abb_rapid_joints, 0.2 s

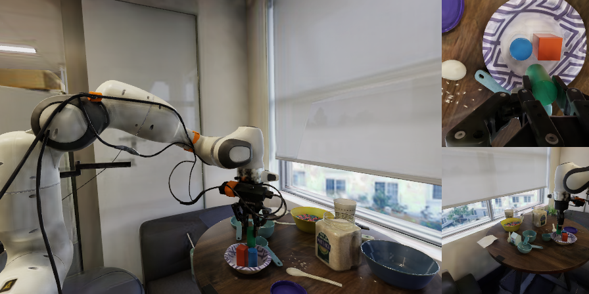R joints -4 1 6 -115 -1 115 -27, 553 22 103, -1 0 -100, -51 86 0, 30. Camera 166 -554 439, 44 89 -7, 89 -45 -3
MoveAbsJ [-3.8,0.6,6.4,-114.5,-1.1,114.8,-26.9], vmax, fine, tool0;
g_MoveTo 29.6;

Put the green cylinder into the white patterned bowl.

MoveAbsJ [-4.0,2.4,6.3,-118.5,-1.3,121.2,-26.7], vmax, fine, tool0;
g_MoveTo 0.4;
